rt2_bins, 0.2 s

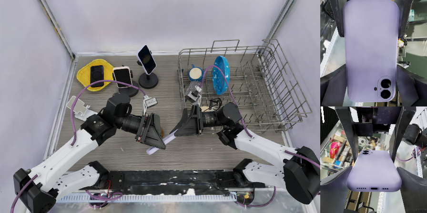R 110 -15 290, -14 98 13, 38 17 -91, 76. L 70 38 284, -23 -94 -26, -35 -17 92, 76. Camera -173 32 968, 50 1 -87, -1 -100 -1

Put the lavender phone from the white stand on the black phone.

0 128 128 128 128 128 128 0 128 128 128 128 128 128 152
